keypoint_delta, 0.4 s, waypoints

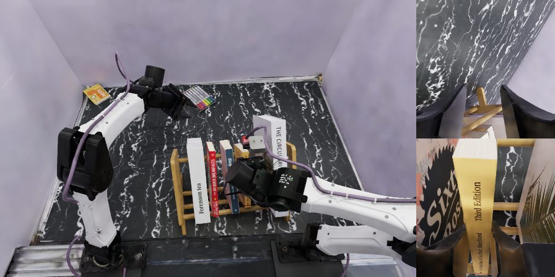R 102 679 310, -12 67 73, 99 3 13, 19. L -74 663 568, 51 72 47, 53 -70 48, 39. Camera 830, -1 83 56, 100 2 0

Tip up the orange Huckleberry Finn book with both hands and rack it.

R502506499515506497492504494 L500500500502497502498503498
